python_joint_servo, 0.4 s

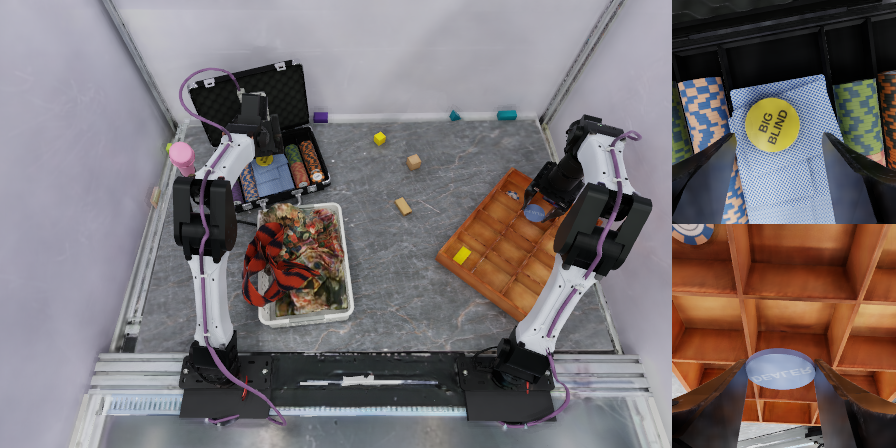R joints -21 122 106 -71 -1 19, 371 -430 91, 5 1 -100, -65 -76 -3, 48. L joints -7 129 107 -26 -10 -11, 571 263 91, 67 9 -74, 14 -99 1, 63. Camera -155 38 960, 49 3 -87, 1 -100 -2
right.servo_j([-0.373, 2.137, 1.843, -1.236, -0.019, 0.339])
right.gripper.move(0.048)
left.servo_j([-0.114, 2.252, 1.861, -0.447, -0.173, -0.193])
left.gripper.move(0.063)

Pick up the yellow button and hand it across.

right.servo_j([-0.385, 2.140, 1.842, -1.279, 0.000, 0.348])
right.gripper.move(0.037)
left.servo_j([-0.103, 2.249, 1.864, -0.435, -0.178, -0.176])
